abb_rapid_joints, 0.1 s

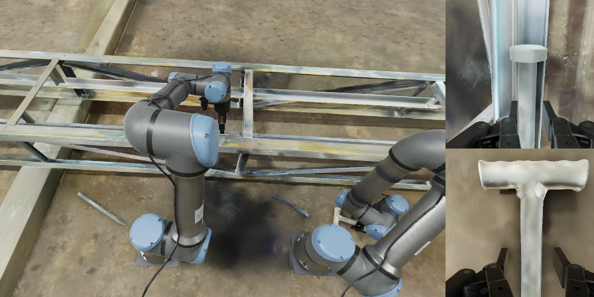R joints -130 -134 -145 6 95 -113, 186 -599 15, 4 9 -100, 96 -29 1, 50. L joints -98 -112 -93 -82 87 -100, 509 84 306, -29 -1 -96, 96 3 -29, 27. Camera -182 49 1214, 54 2 -84, 5 -100 1
T_ROB_R: MoveAbsJ [-129.6,-133.6,-144.5,6.0,95.2,-113.4], vmax, fine, tool0;
T_ROB_R: g_MoveTo 49.8;
T_ROB_L: MoveAbsJ [-98.3,-112.0,-93.2,-81.6,87.0,-100.3], vmax, fine, tool0;
T_ROB_L: g_MoveTo 27.5;

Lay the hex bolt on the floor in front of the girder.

T_ROB_R: g_MoveTo 50.3;
T_ROB_L: MoveAbsJ [-98.2,-112.3,-93.1,-81.4,87.0,-100.2], vmax, fine, tool0;
T_ROB_L: g_MoveTo 27.1;
